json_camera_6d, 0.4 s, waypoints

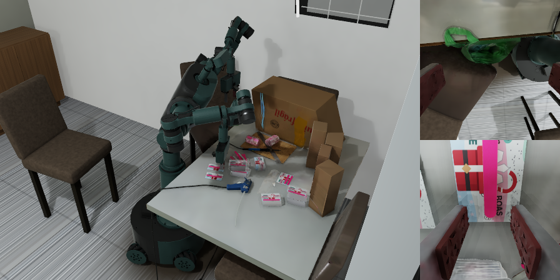R 66 135 2007, -1 82 57, 24 -55 80, 30. L 122 -256 2237, 2 84 55, -60 44 -66, 78. Base. Head -8 63. Camera 1271, 0 -83 -56
{"right": {"position": [0.066, 0.135, 2.007], "rotation": [-0.970, -0.143, 0.196, 0.243, -0.551, 0.798], "gripper": 0.030}, "left": {"position": [0.122, -0.256, 2.237], "rotation": [0.797, 0.318, -0.514, -0.604, 0.445, -0.661], "gripper": 0.078}, "base": [0.000, 0.000, 0.000], "head": [-0.139, 1.099]}

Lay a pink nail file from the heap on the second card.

{"right": {"position": [0.067, 0.053, 1.925], "rotation": [-0.971, -0.141, 0.193, 0.239, -0.550, 0.800], "gripper": 0.030}, "left": {"position": [0.122, -0.255, 2.237], "rotation": [0.797, 0.319, -0.513, -0.604, 0.446, -0.661], "gripper": 0.078}, "base": [0.000, 0.000, 0.000], "head": [-0.139, 1.098]}
